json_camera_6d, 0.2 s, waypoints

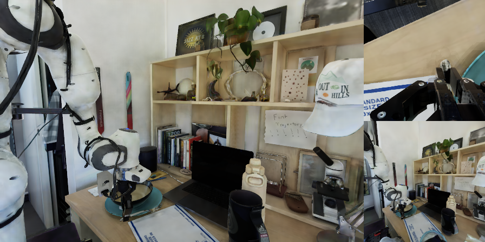R -220 373 685, -9 99 14, -44 -16 88, 15. Camera 498, 1 -99 -12
{"arm": {"position": [-0.220, 0.373, 0.685], "rotation": [-0.892, -0.014, -0.452, -0.444, -0.163, 0.881], "gripper": 0.015}}

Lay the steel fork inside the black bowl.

{"arm": {"position": [-0.225, 0.313, 0.673], "rotation": [-0.890, -0.001, -0.455, -0.449, -0.167, 0.878], "gripper": 0.000}}
